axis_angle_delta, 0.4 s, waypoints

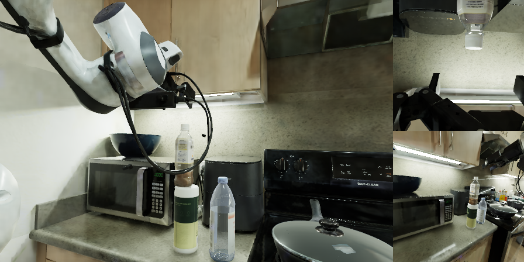R 555 65 480, 92 10 -37, -11 99 -1, 88. Camera -35 -296 364, 89 44 6, 44 -90 2

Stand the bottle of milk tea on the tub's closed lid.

position: 0.1 0.2 -0.2; rotation: 0.83 0.32 0.45 0.4; gripper: 8.8
